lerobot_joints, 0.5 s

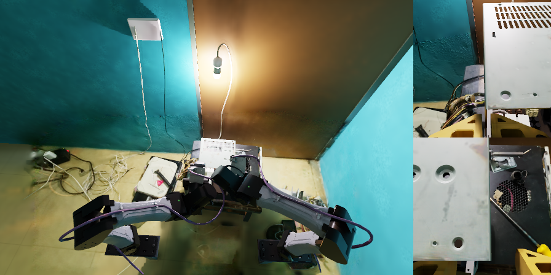R joints 58 80 64 -48 37 51, 251 -96 188, 69 -3 -73, -3 -100 1, 37. L joints -67 83 45 0 -59 -33, 264 51 190, 95 -4 -32, -5 -100 -1, 1. Camera -112 8 999, 55 1 -83, 3 -100 1
{"right_j1.pos": 57.9, "right_j2.pos": 80.2, "right_j3.pos": 63.5, "right_j4.pos": -48.1, "right_j5.pos": 36.6, "right_j6.pos": 51.1, "right_grip.pos": 40, "left_j1.pos": -66.6, "left_j2.pos": 82.8, "left_j3.pos": 44.8, "left_j4.pos": 0.0, "left_j5.pos": -58.8, "left_j6.pos": -32.7, "left_grip.pos": 1}

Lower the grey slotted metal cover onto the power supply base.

{"right_j1.pos": 58.2, "right_j2.pos": 80.1, "right_j3.pos": 63.5, "right_j4.pos": -48.8, "right_j5.pos": 36.6, "right_j6.pos": 51.6, "right_grip.pos": 0, "left_j1.pos": -66.6, "left_j2.pos": 82.8, "left_j3.pos": 44.8, "left_j4.pos": 0.0, "left_j5.pos": -58.4, "left_j6.pos": -32.7, "left_grip.pos": 0}
